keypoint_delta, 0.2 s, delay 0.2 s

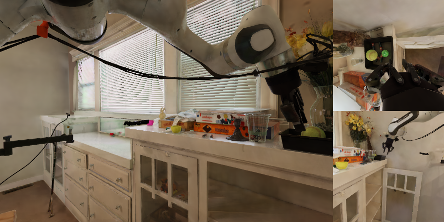R 393 61 474, 45 89 8, -66 39 -65, 45. Camera 152, 0 4 100, 100 1 0

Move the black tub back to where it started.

done
